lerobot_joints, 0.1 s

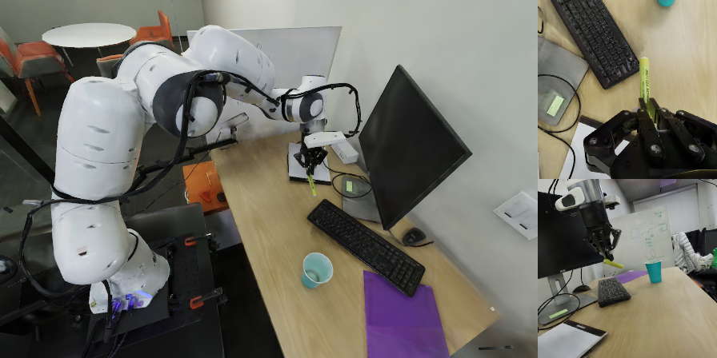R joints 16 30 5 -95 -23 117 -55, 635 163 201, 2 -33 -94, -100 6 -4, 13. Camera 250 -332 800, 26 62 -74, 94 -32 7
{"j1.pos": 16.0, "j2.pos": 30.1, "j3.pos": 5.3, "j4.pos": -94.6, "j5.pos": -23.0, "j6.pos": 116.7, "j7.pos": -54.9, "grip.pos": 15}

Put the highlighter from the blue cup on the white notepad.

{"j1.pos": 20.7, "j2.pos": 35.6, "j3.pos": 7.5, "j4.pos": -90.2, "j5.pos": -35.0, "j6.pos": 118.9, "j7.pos": -69.6, "grip.pos": 0}
